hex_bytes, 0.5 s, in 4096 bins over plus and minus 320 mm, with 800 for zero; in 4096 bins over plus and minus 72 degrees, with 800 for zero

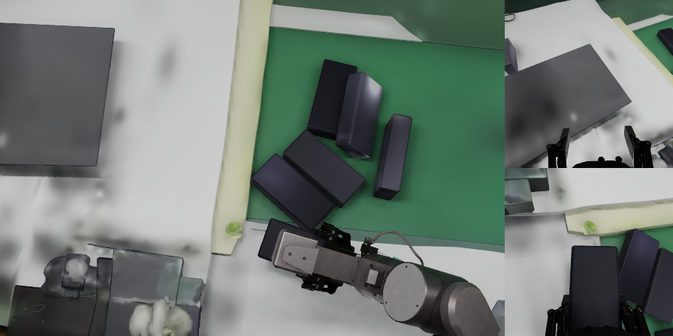R 89 901 156, -43 84 33, 32 -20 93, 60. L -390 727 241, 40 59 70, 87 -2 -48, 70. Camera 995, 0 95 31, 100 0 0

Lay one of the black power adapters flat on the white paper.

7515E18919A68DC77EBB7800800800800800800000
